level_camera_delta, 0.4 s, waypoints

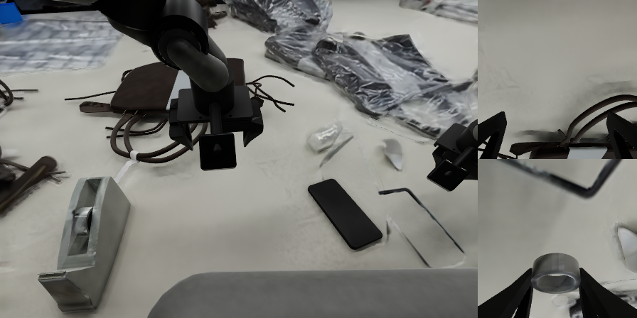R 460 375 340, 24 95 19, -60 -1 80, 39. L -33 269 306, -1 98 18, -99 1 -10, 89. Base. Camera 452, 1 71 70, 100 -1 0

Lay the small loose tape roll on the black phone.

R356496468501502500494 L500500500500500500501 B500500500
